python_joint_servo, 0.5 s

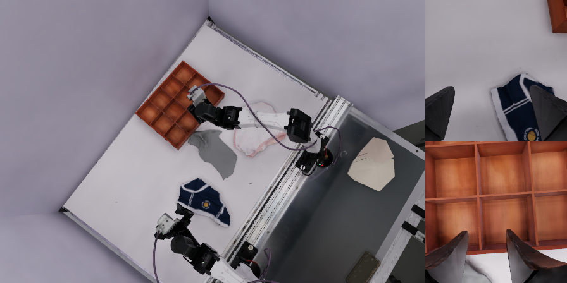R joints 22 120 99 -20 23 20, 536 -138 129, 79 -9 -61, -13 -99 -2, 41. L joints 3 65 45 -6 14 -5, 361 278 190, 88 -20 -42, -13 -97 18, 84. Camera 263 128 1394, 10 -15 -98, -82 -57 0
right.servo_j([0.393, 2.097, 1.729, -0.356, 0.402, 0.352])
right.gripper.move(0.041)
left.servo_j([0.046, 1.130, 0.789, -0.107, 0.243, -0.083])
left.gripper.move(0.084)

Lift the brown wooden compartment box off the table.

right.servo_j([0.373, 2.306, 2.060, -0.506, 0.355, 0.296])
right.gripper.move(0.040)
left.servo_j([0.065, 1.190, 0.762, 0.054, 0.358, 0.061])
